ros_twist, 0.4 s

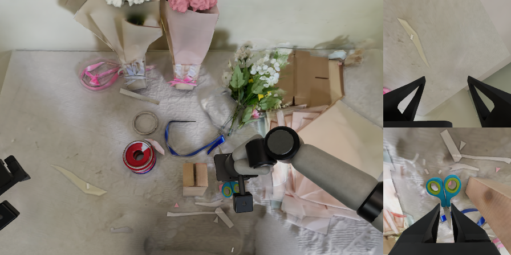R 386 -133 81, -1 4 -100, -7 100 4, 23. L 352 421 136, 0 1 -100, -67 75 1, 88. Camera 265 -4 764, 35 -4 -93, -3 -100 3

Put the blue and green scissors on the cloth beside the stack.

right_twist: {linear: {x: 0.198, y: 0.078, z: 0.144}, angular: {x: 0.07, y: -0.05, z: -0.24}}
right_gripper: {position: 0.000}
left_twist: {linear: {x: 0.000, y: 0.000, z: 0.000}, angular: {x: 0.00, y: 0.00, z: 0.00}}
left_gripper: {position: 0.090}
